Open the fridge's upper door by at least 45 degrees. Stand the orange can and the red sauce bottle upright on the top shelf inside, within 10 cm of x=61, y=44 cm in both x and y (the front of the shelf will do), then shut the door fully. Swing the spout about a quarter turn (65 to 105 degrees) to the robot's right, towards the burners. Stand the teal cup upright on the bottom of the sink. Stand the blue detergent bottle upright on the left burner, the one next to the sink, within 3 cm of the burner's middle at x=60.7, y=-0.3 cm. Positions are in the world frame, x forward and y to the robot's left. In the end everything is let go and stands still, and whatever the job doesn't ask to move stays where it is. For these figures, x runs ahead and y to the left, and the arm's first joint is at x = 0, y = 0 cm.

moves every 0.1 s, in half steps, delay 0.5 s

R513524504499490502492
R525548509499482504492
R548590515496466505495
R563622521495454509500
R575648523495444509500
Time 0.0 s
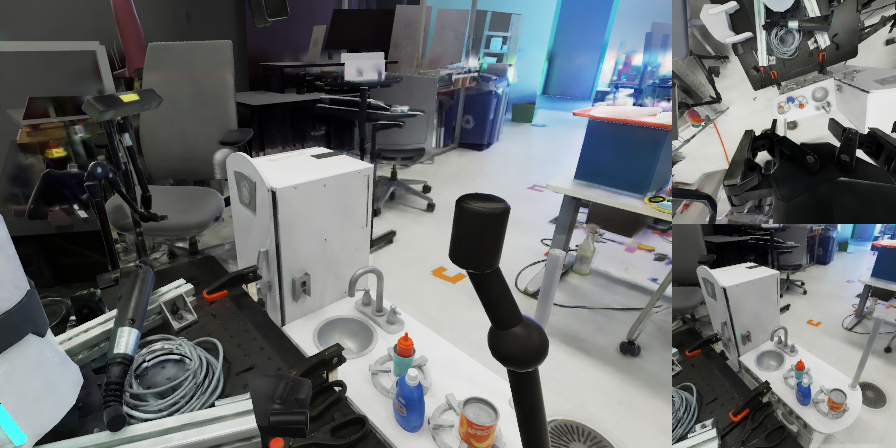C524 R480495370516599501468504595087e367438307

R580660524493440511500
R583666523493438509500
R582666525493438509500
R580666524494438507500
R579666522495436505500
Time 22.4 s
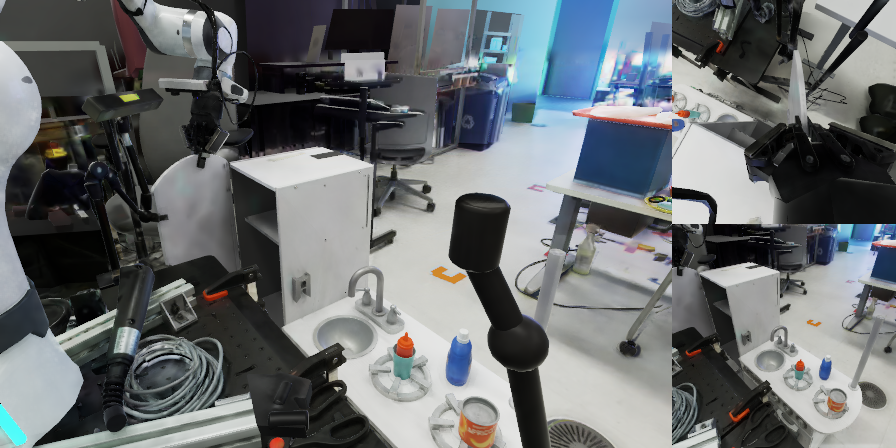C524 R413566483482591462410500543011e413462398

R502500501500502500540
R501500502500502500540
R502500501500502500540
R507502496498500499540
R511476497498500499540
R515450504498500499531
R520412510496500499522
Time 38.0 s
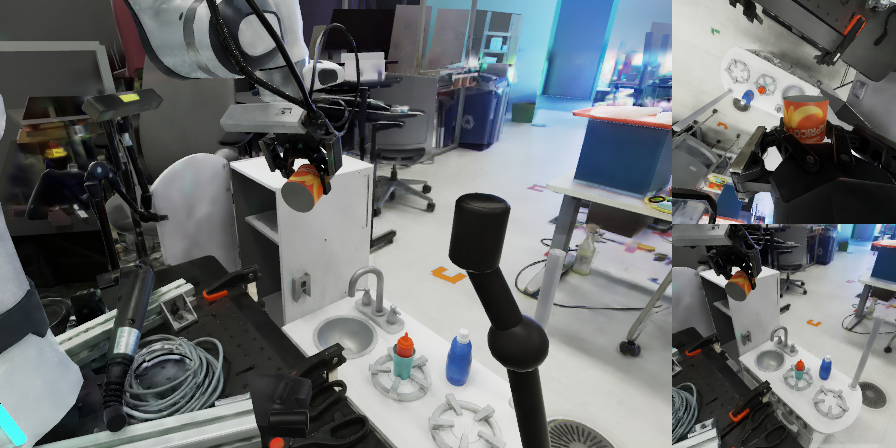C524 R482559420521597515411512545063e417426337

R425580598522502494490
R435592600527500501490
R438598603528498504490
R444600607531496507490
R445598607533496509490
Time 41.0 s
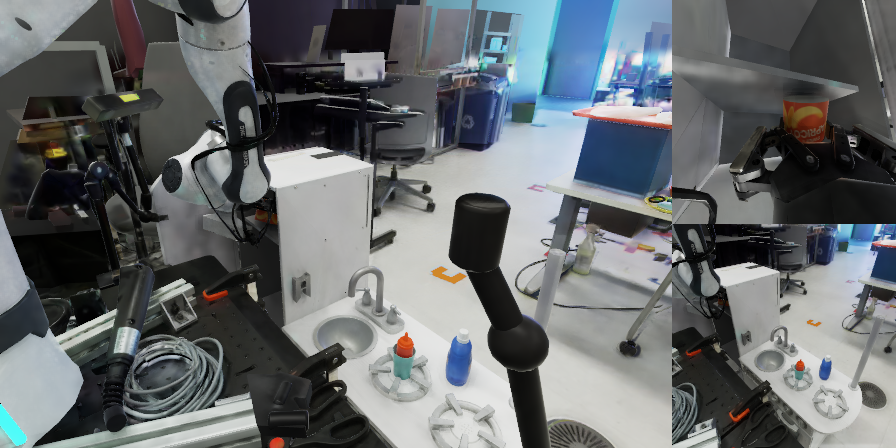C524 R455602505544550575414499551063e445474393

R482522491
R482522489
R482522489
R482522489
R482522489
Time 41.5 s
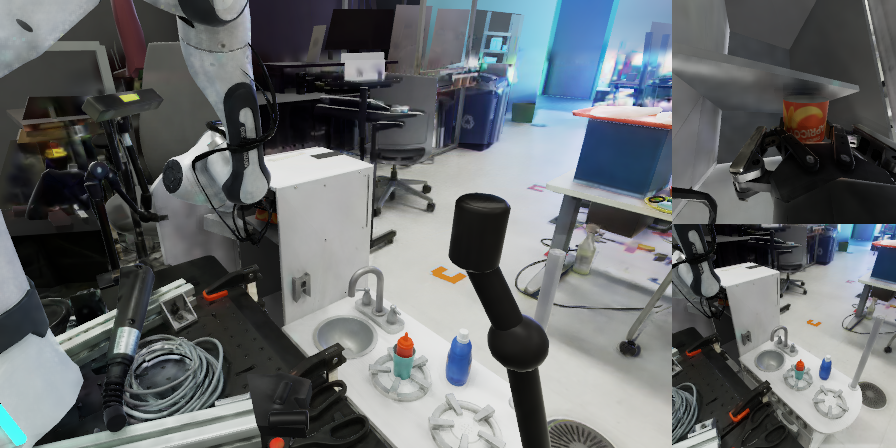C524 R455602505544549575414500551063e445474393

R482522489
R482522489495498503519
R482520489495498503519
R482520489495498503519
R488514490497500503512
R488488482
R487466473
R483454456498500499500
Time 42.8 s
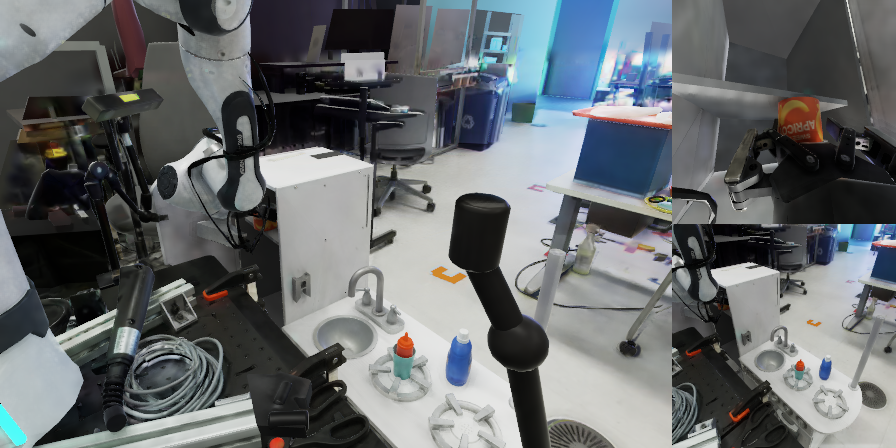C524 R449606502541553574413499549082e446474393

R504434372468502512483
R503432376468502512483
R504426379466504509487
R506424381464504509500
R511416385463504504500
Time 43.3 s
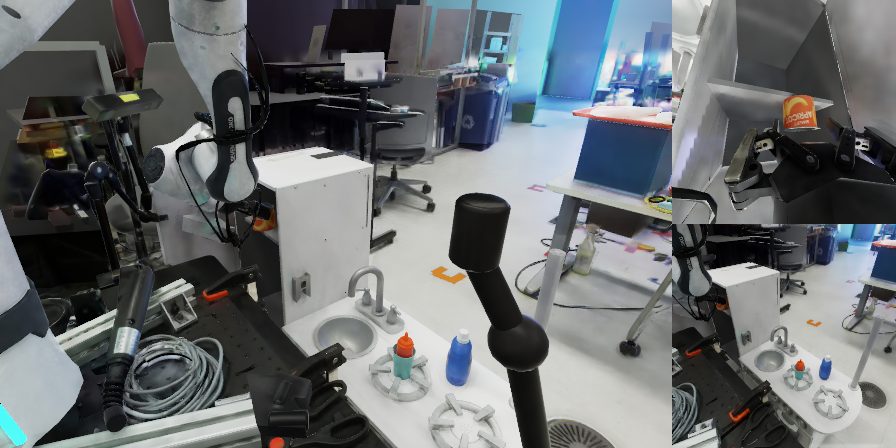C524 R446601488537563568412499548082e446464386

R514408388465504501500
R521398394466504497500
R521390400466504495500
R524382407469502491500
R525378409472502490500
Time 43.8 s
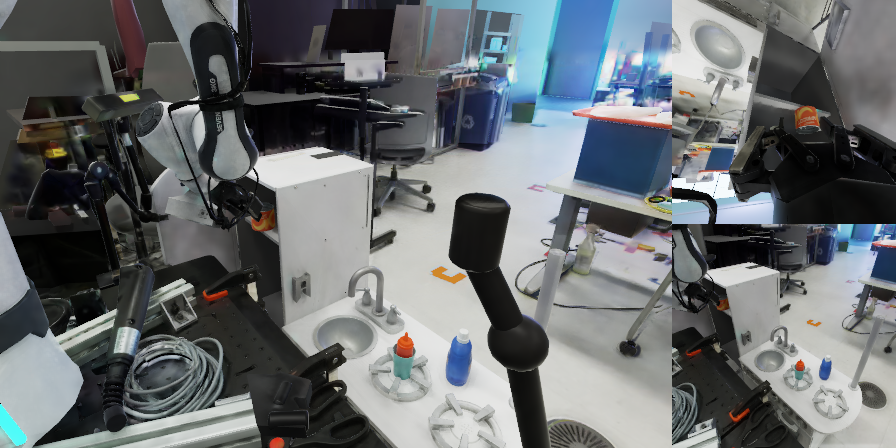C524 R444593469530580552412502547065e442450375

R531378409475500491500
R538382409477498494500
R551390406483496495500
R562396405484494498500
R570408405489492503500
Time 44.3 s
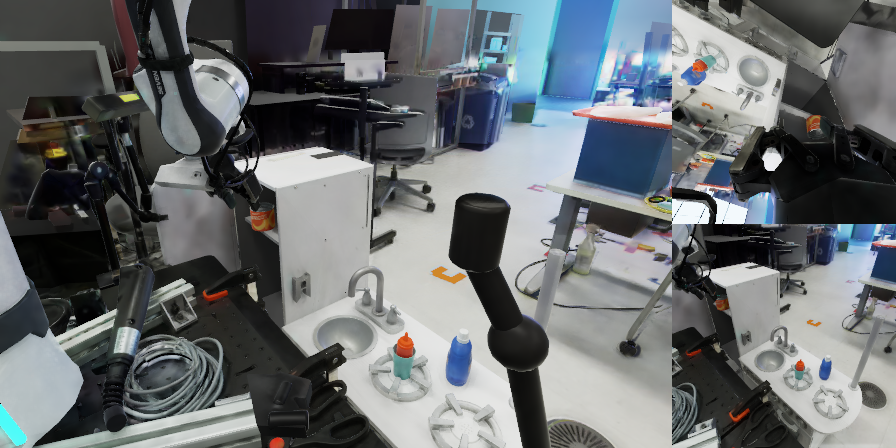C524 R448579454530590532412513545065e430437363

R576416407492492506500
R583430409499490512500
R584440413502488515500
R584456420509484519500
R582468427513482522500
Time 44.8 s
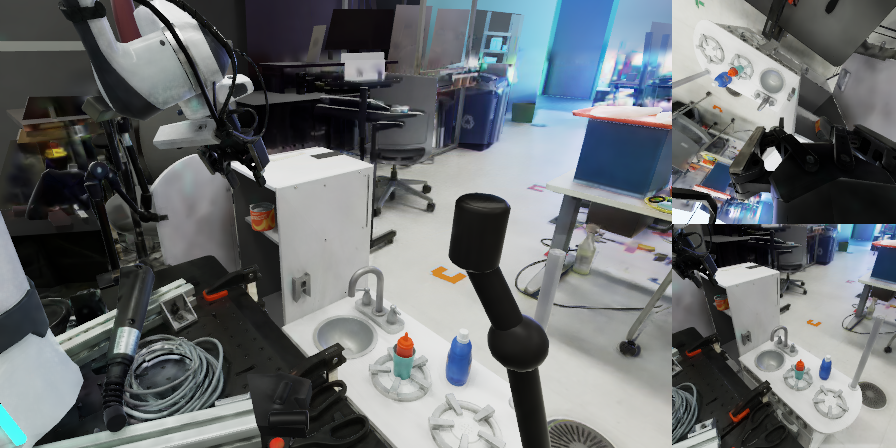C524 R456564442527594521409518538065e417427348

R580486437516482523500
R575498446520482524500
R574510458525482523500
R579518470527482522500
R589536477530480519500
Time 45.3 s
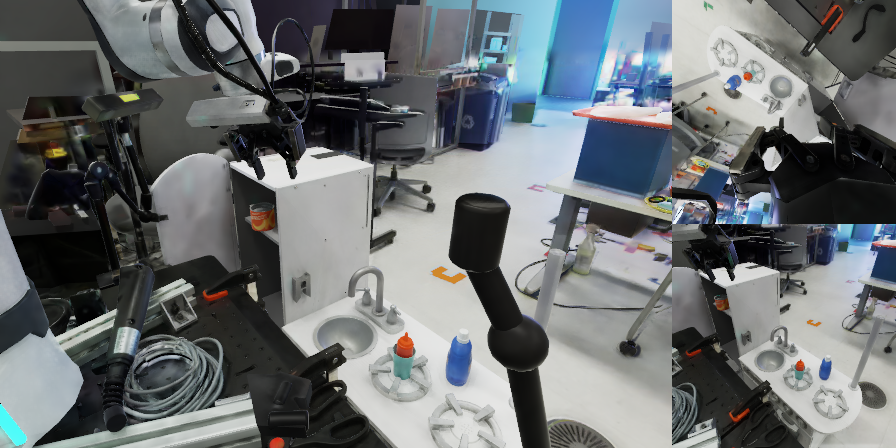C524 R474556427516596523405509530065e413425337

R601550480534480518500
R617574481539478517500
R634594479545476517500
R647614480548478513500
R653630480549478511500
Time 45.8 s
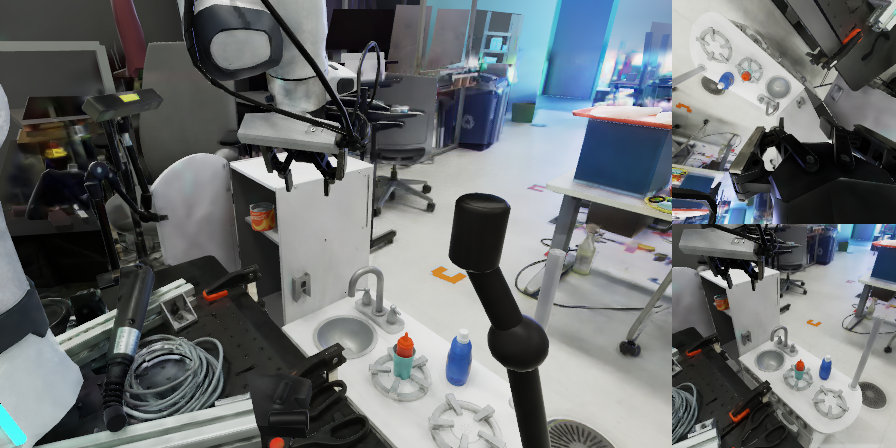C524 R488560414499593537402492518065e420427338

R647644485550480508500e702662587
R641652493550480506500e704688550
R629658500553482502500
R624658503556482499500
R615660503558484491500
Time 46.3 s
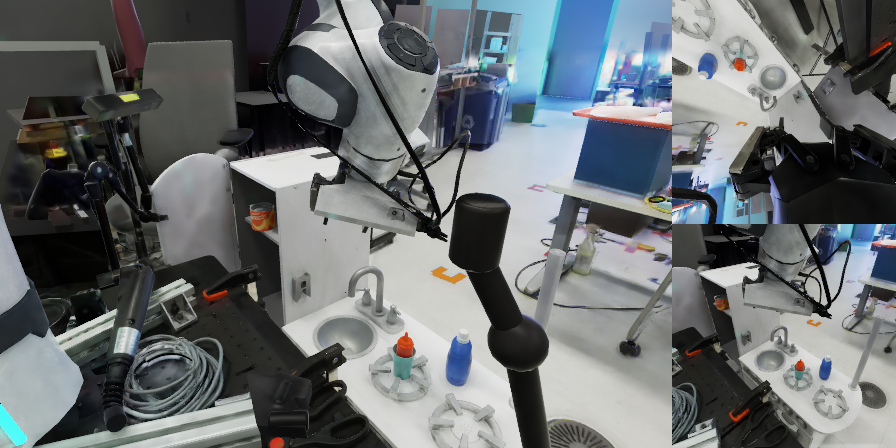C524 R506575406480579558403477499065e440438353

R610662499560484485500
R595662503559488481500
R583660506558490477500
R564638524545494479500e534728420
R548616538536496483500e511694439
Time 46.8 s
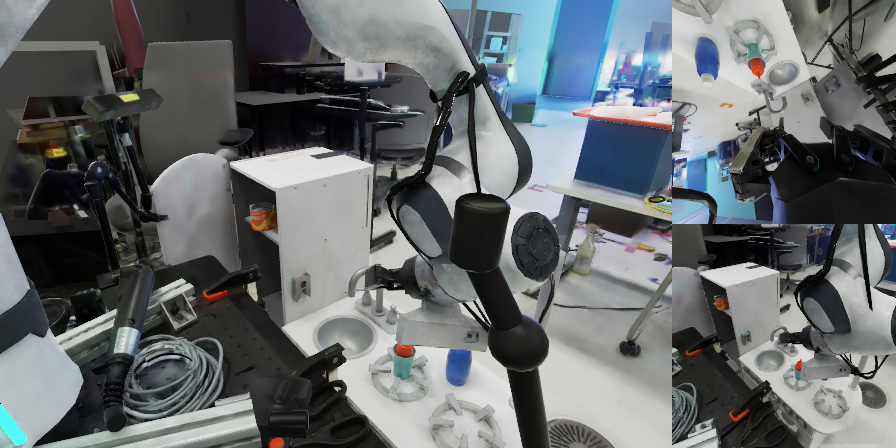C524 R524604400469558576405477479065e471470357

R539566540522496487500
R535524530513496491500
R532494519508496494500
R530478512505496495500
R525474507
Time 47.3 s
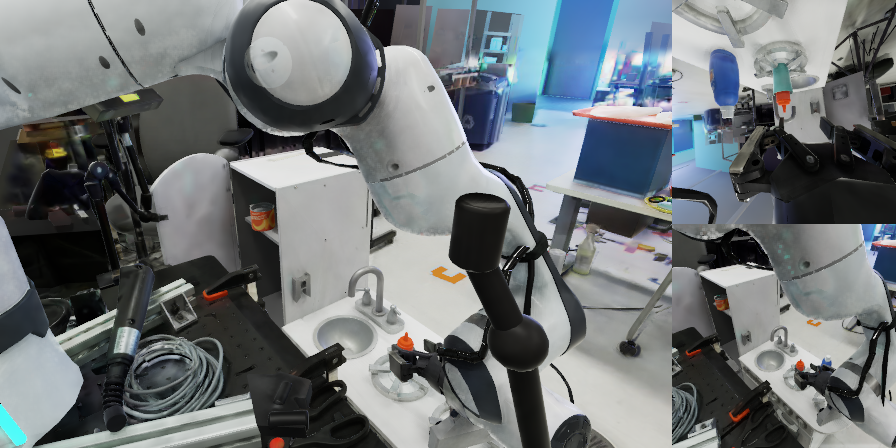C524 R532635399470537588405494470065e485507347

R520478503
R513484499
R505492497
hold
hold
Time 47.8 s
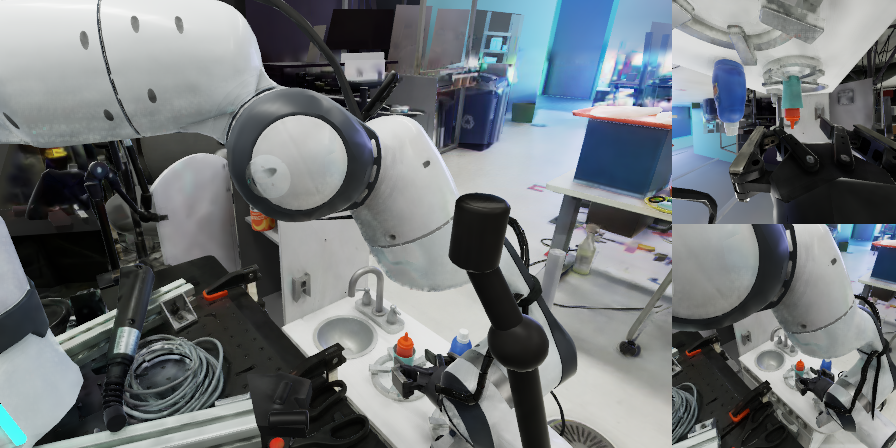C524 R535640403470533589405500468065e485520343

hold
hold
hold
hold
hold
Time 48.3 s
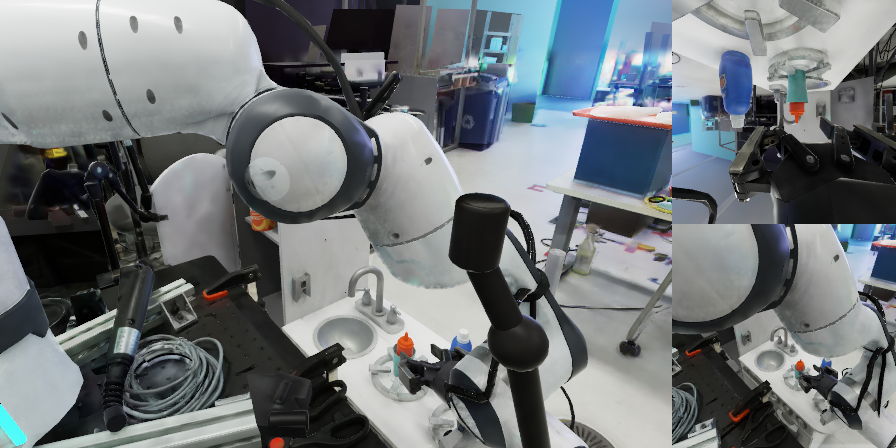C524 R537638403469532590405500468065e485520343

R493508525
R486516550
R481524569
R480532581
R487532571
R497528557497506497500
R507520535497508497500
R516512519499510498500e501502498
R518508509499510498500e502500494
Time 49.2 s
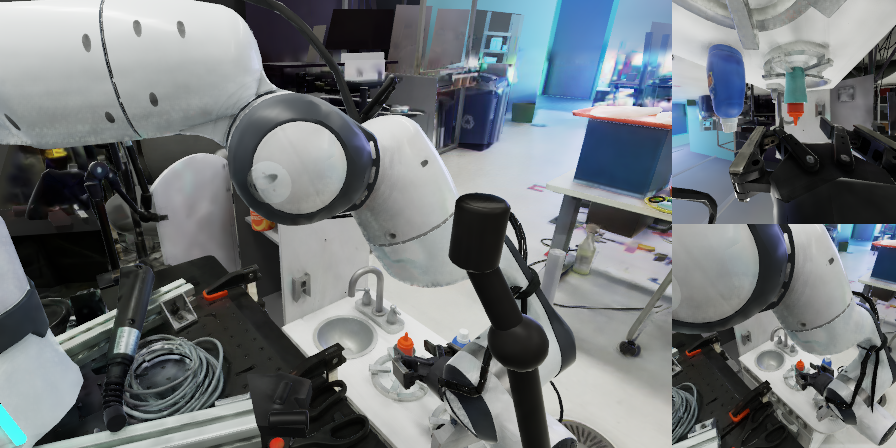C524 R533639409467531589406499465065e485521345

R517506505499510498500
R514506502499508498460
R512504503499506498460
R507502504501504498460
R505502504501504498460
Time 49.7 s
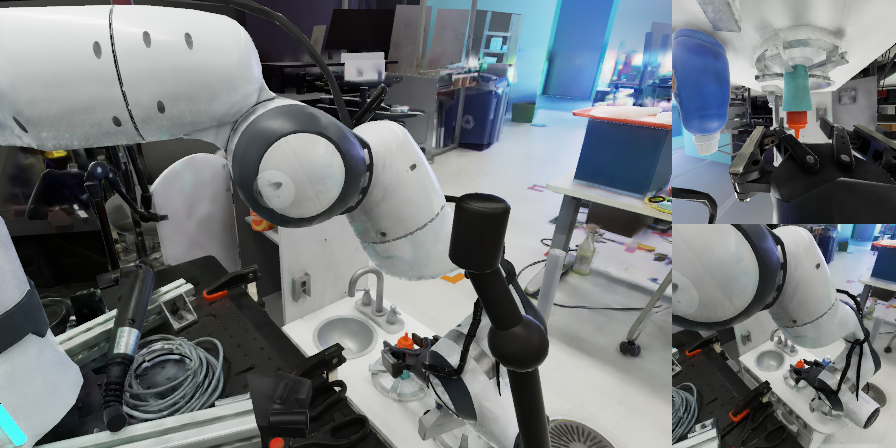C524 R531642416467532589406499465065e483523348

R501500502500502500460
R500500500500502500465
R500496500500500500467
R498490499500500500467
R498476499500500500467
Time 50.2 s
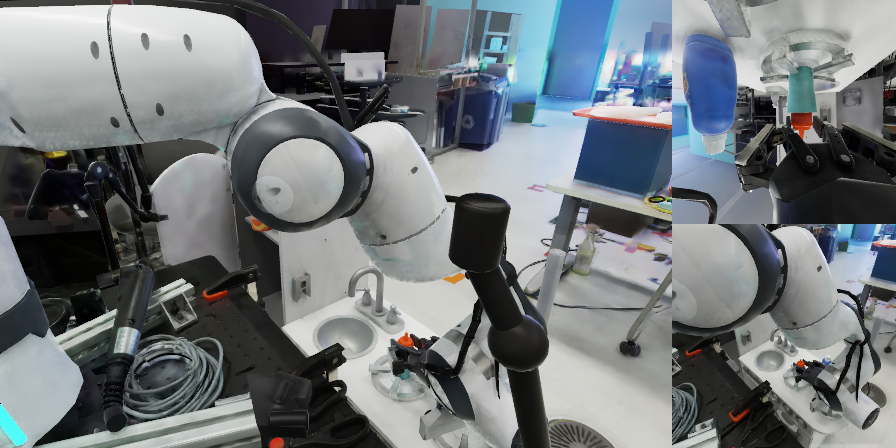C524 R532643416469533589405500467035e484523348

R498460499
R498438499
R498420499e514408494
R496406499e512394493
R490400497
R486410492
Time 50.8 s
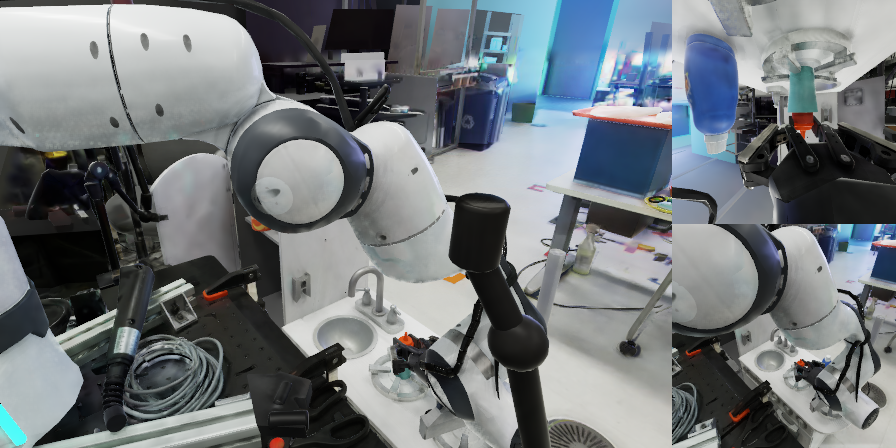C524 R533642417469533589405500468033e484521347

R480422490
R478448490
R478468490
R480482490
R481490493
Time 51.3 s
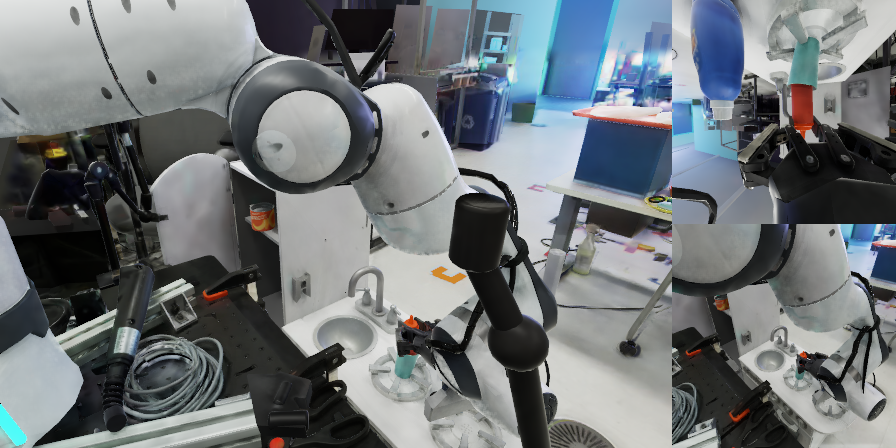C524 R535629418471531590405500469033e485512347

R485490494
R489490495
R495490496
R499492498
hold
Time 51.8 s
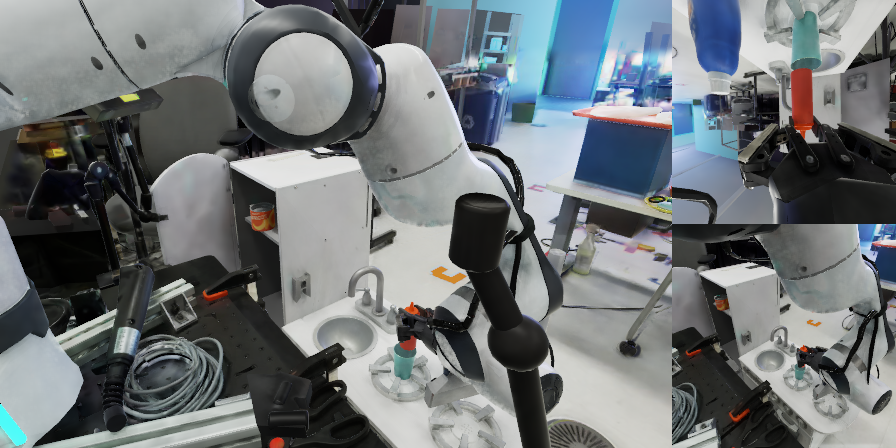C524 R534624417471532590405499469033e486504347

hold
R502504501
R502506501
R502504501
R502504501
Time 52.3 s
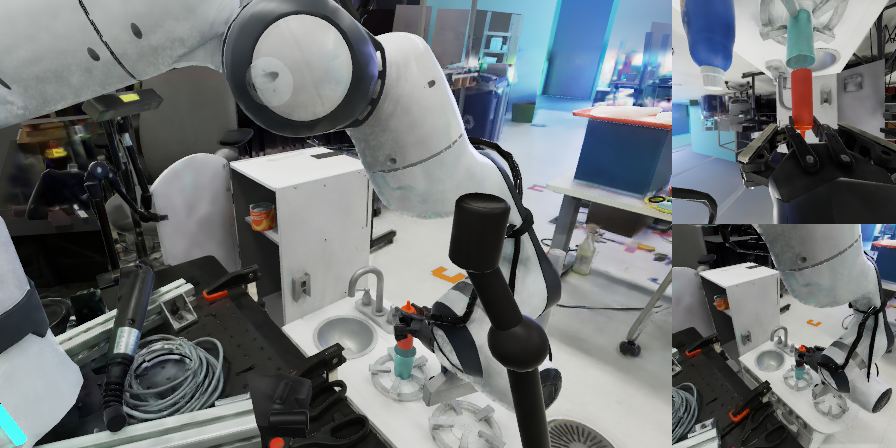C524 R532622417469533589405500468033e486502347

R502504501
R502504501
R502504501
R502504501
R497476503496500501490
R495448505493502502490
R476400512476504506490
R457358519459506512490
R430328526444510514490
R406312526434512513490e365230554
R383312519429518509490e331232540
R366316511430522506490
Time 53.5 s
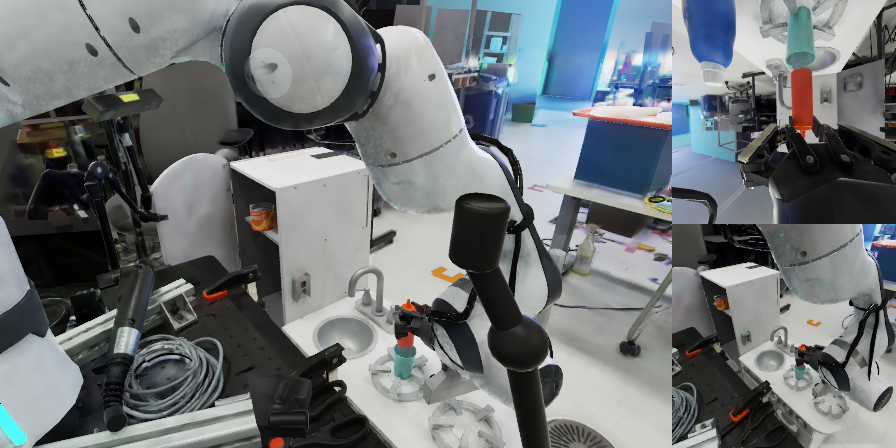C524 R533620417470534589405499468033e483494349

R352328501434528500490
R348338495437530497490
R344352494440534492490
R343362496444536486490
R353382499453536483490
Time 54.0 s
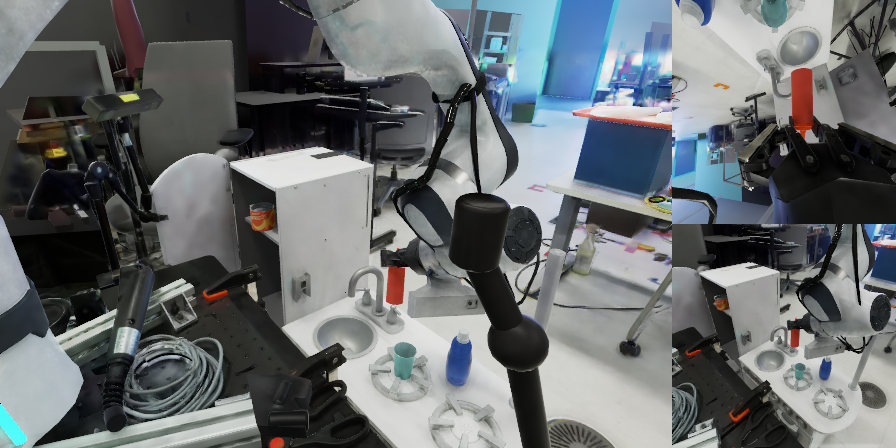C524 R523592425473563573404484478033e466461356

R363398501459534482490
R377420503467534483490
R389438505472534482490
R398454509478534482490
R401464512483532481490
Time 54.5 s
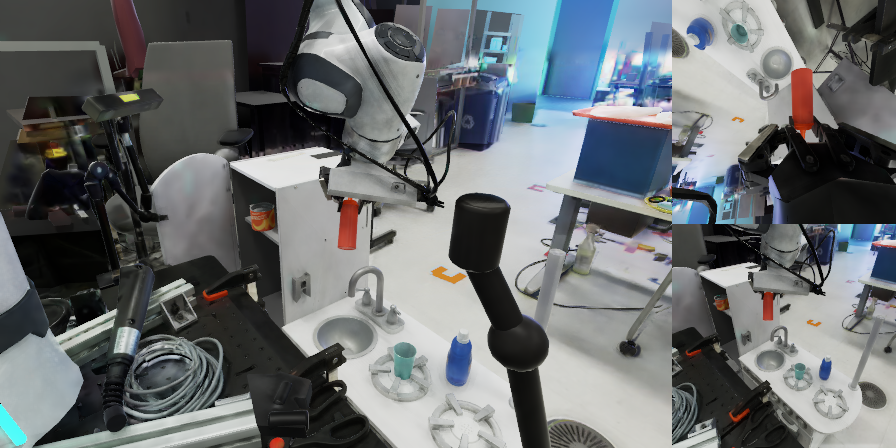C524 R498567429489588546401488500033e435434353

R403478519489532480490
R408486524491532479490
R418500527498532479490
R428510528500532479490
R440524531505530481490
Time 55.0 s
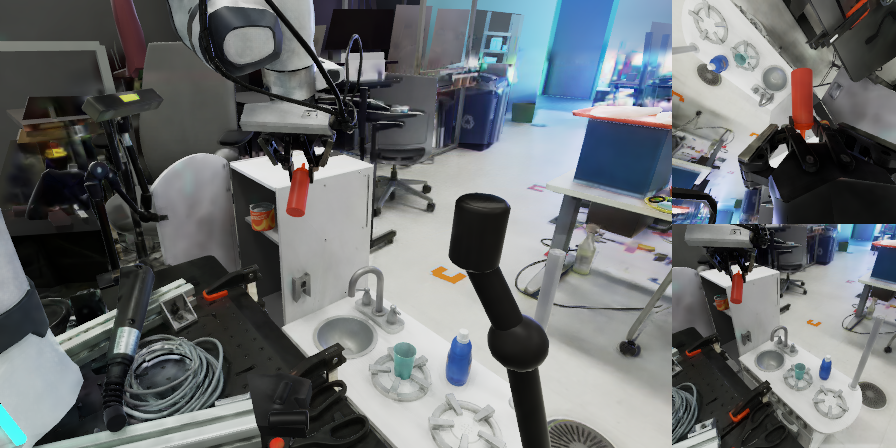C524 R477557433507596527401503516033e417426343

R447532535509528484490
R457546542514526487490
R468556549519524491490
R480566559524522496490
R486574565525522499490
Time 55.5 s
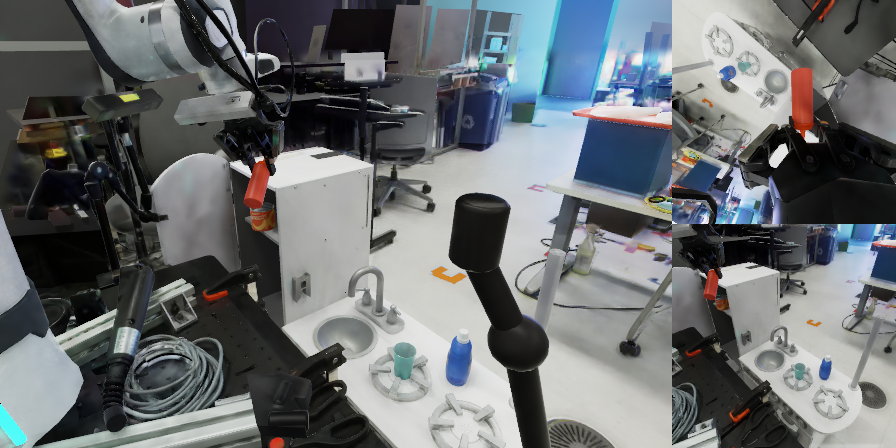C524 R459557440525595521406519528033e413426343

R495582569531520502490
R500586575532518503490
R509590579537516502490
R517590581539516500490
R522584585544516500490
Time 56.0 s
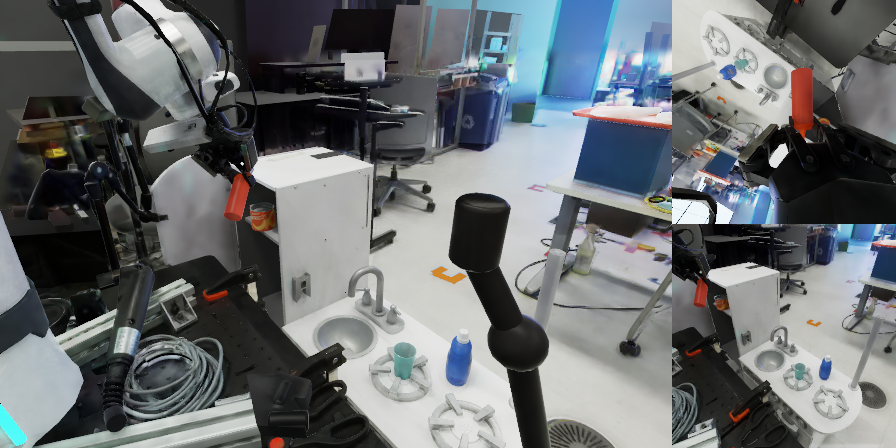C524 R450567445536589527411524538033e418429351

R523576591546516498490
R519560590547514496490
R518544586545514496490
R520528578541512493490
R522516570539512492490
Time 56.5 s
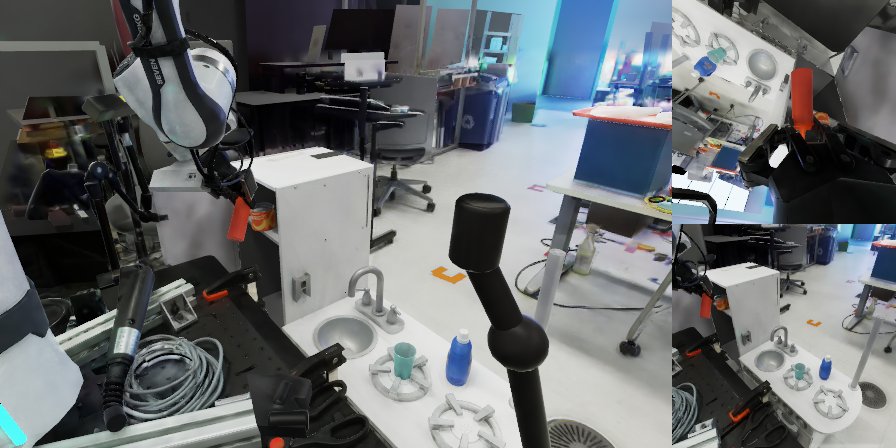C524 R450582454537582543413516546033e430437365

R522506564536512491490
R521502558533512493490
R521498551531510492490e534540520
R520496549529510493490e535538516
R521496543525508492490
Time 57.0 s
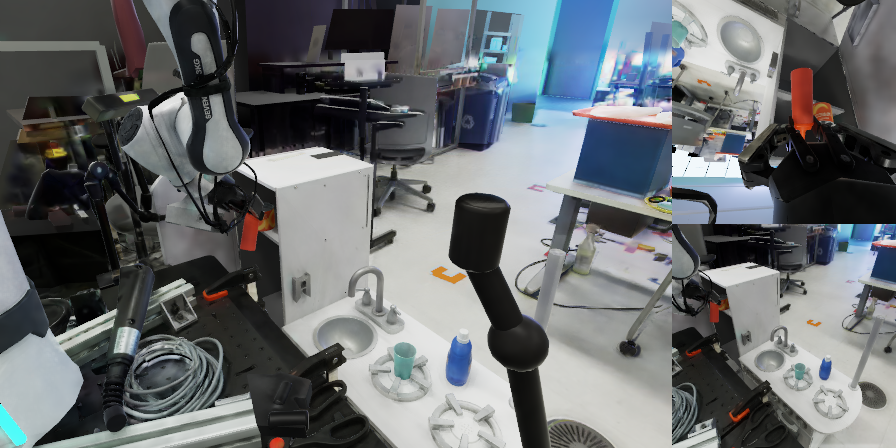C524 R451591466543567560415509552033e438447375

R524496540522510494490
R524496540522510494490
R524494542522508494490e531538515
R523494544522508494490e533542515
R525494546522508494490
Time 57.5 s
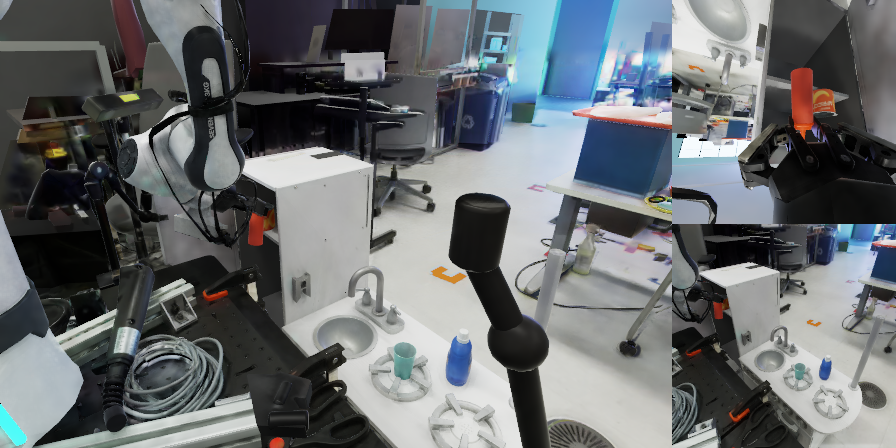C524 R452591474549554569417505555033e442452379

R534498551522508494490
R538500556522508494490
R539506554520508495490
R539512552518508497490
R534520541513506497490
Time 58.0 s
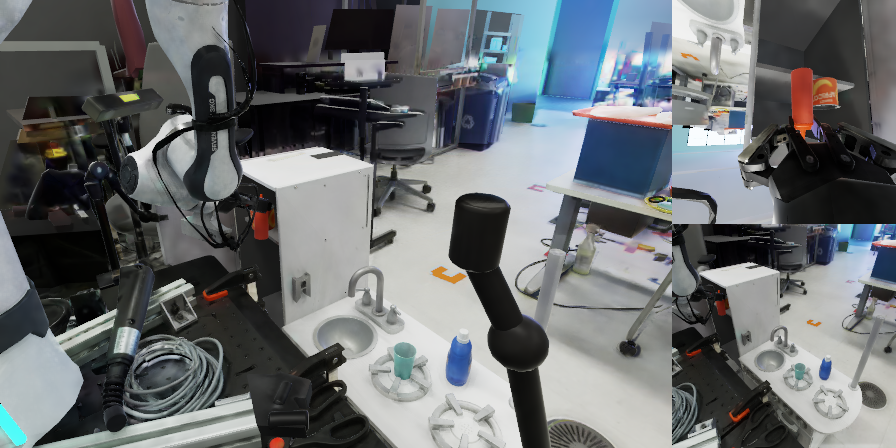C524 R454590480552544573418504557033e445458382

R530526533511506499490
R525520521507506498490e512536516
R521514514507506498490e509526511
R518506509505504497490
R517502507505504497490
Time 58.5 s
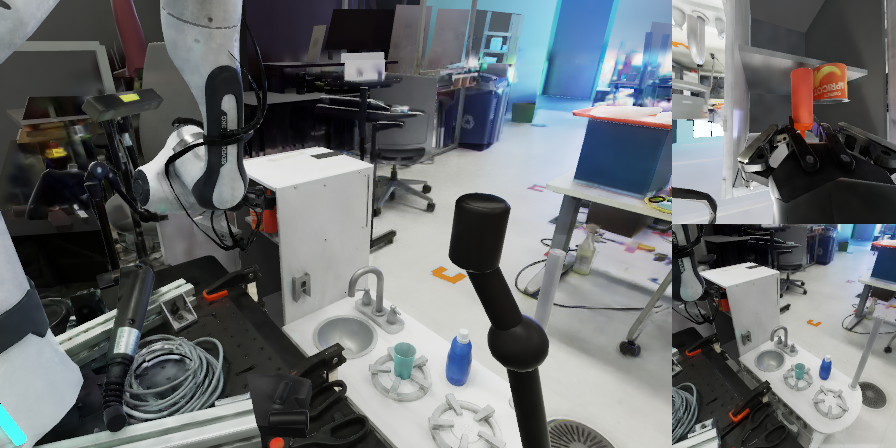C524 R458590488555535576419501558033e449464385

R515502504
R515502504
R513502504
R510502503
R506502500
